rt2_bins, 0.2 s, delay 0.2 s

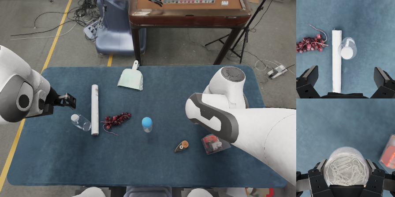R 405 -274 136, -1 1 -100, -82 -58 0, 57. L 366 328 287, 0 0 -100, -16 99 0, 85. Camera 136 -37 870, 43 3 -90, 1 -100 -3

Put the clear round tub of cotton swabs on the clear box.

0 109 117 127 128 128 128 203 128 128 128 128 128 128 1
